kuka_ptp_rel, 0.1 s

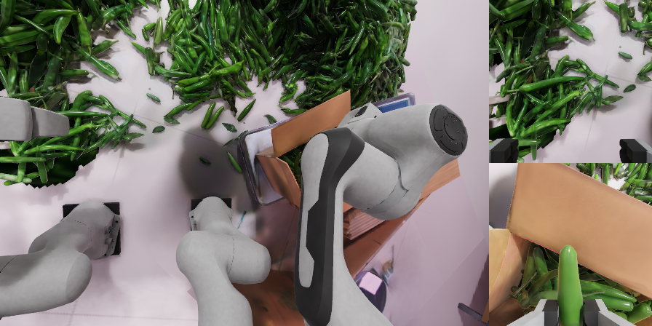R joints -17 -29 -16 -141 -17 109 -33, 299 -468 375, -12 -9 -99, 79 -61 -5, 17. L joints -1 -38 0 -159 -1 120 45, 326 208 310, -2 -1 -100, -2 -100 1, 78. Camera 307 -121 826, -11 -28 -96, 4 -96 27

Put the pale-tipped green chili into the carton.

R: PTP_REL {A1 -1.17, A2 0.58, A3 -2.78, A4 -0.66, A5 -0.51, A6 2.13, A7 -2.39}
R: GRIP(15.1)
